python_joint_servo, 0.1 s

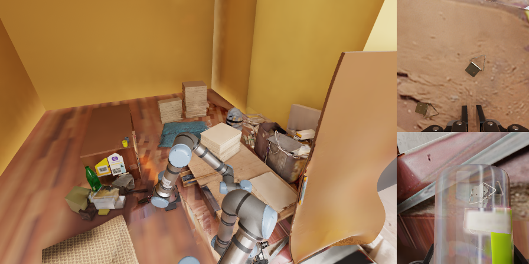R joints -65 -132 -145 45 90 124, 488 -219 -55, 55 26 -80, -84 22 -50, 77. L joints -114 -111 -113 -46 90 48, 437 -31 27, 0 0 -100, -95 -32 0, 13. Camera -69 -676 1210, 26 80 -54, 95 -30 0
right.servo_j([-1.128, -2.308, -2.532, 0.778, 1.571, 2.160])
right.gripper.move(0.077)
left.servo_j([-1.989, -1.944, -1.973, -0.797, 1.576, 0.829])
left.gripper.move(0.013)

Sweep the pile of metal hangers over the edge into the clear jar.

right.gripper.move(0.036)
left.servo_j([-2.015, -1.993, -1.943, -0.778, 1.576, 0.789])
